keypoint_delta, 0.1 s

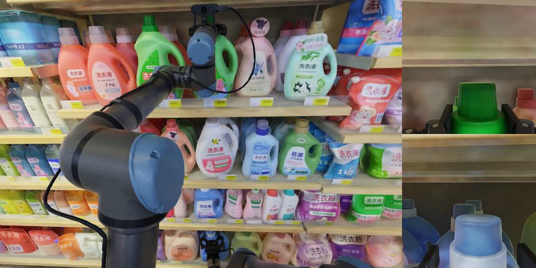R 33 1125 731, -3 -8 100, 100 -3 3, 87. L 38 -44 840, 14 -26 95, 99 1 -15, 58. Camera 1388, -1 47 88, 100 3 0

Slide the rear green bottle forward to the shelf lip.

R501501466495503500504502500 L495490457464493504544494493
